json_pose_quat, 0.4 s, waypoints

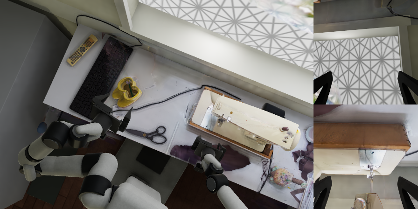R 342 -139 167, 54 8 -84, -15 99 0, 88. L 275 245 449, 78 -1 -62, 1 100 0, 89. Camera 266 96 1349, 8 4 -100, 52 -85 1
{"right": {"position": [0.342, -0.139, 0.167], "rotation": [0.286, -0.071, 0.955, 0.019], "gripper": 0.088}, "left": {"position": [0.275, 0.245, 0.449], "rotation": [0.433, 0.004, 0.901, -0.003], "gripper": 0.089}}

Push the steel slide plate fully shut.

{"right": {"position": [0.326, -0.154, 0.186], "rotation": [0.299, -0.065, 0.952, 0.019], "gripper": 0.090}}
